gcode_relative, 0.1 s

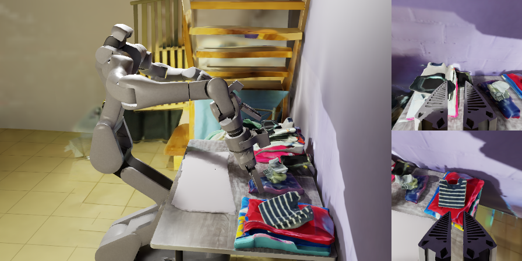R 443 -433 208, 36 19 -91, 31 -95 -8, 36. L 455 259 244, 85 -8 -51, -5 -100 8, 50. Base. Camera 377 -1748 892, -11 93 -34, 99 12 0

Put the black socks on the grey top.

T1 G91 G1 X0.0 Y0.0 Z0.0 A0.0 B0.0 C0.0 S37.6
T2 G91 G1 X-10.5 Y-2.9 Z4.1 A0.6 B0.0 C-0.7 S63.0
